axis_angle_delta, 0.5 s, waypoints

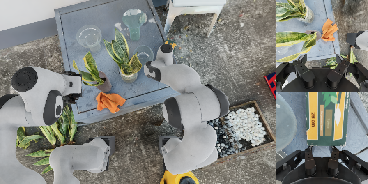R 564 -177 359, 0 2 -100, -35 -93 -2, 46. L 325 278 721, 20 2 -98, -98 -1 -20, 85. Camera 127 -37 1394, 26 2 -97, -1 -100 -2

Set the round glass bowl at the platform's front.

right position: -1.7 0.9 6.7; rotation: 0.89 0.00 -0.45 4.3; gripper: 4.6
